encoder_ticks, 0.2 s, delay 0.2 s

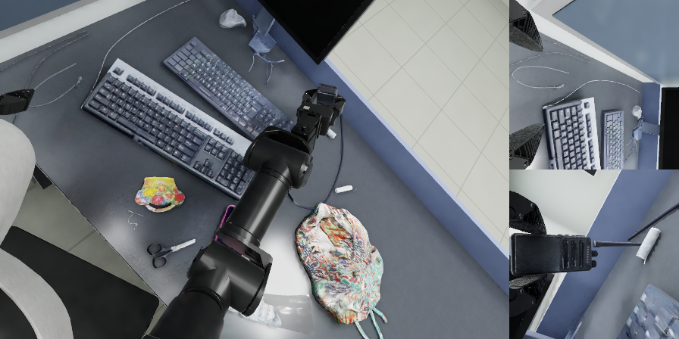R joints -44 -9 0 -55 -159 -20 -6, 792 -363 160, 95 -13 -29, -2 89 -45, 51. L joints 23 23 19 -157 62 73 32, 380 229 173, 81 -12 -58, -14 -99 0, 92. Camera 113 -159 848, 46 -15 -88, 39 -85 35
1549,1945,2051,1427,241,1826,1974,51,2306,2311,2270,257,2757,2879,2410,92

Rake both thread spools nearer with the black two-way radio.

1569,1931,2087,1359,207,1759,1974,10,2306,2311,2270,257,2757,2879,2410,92
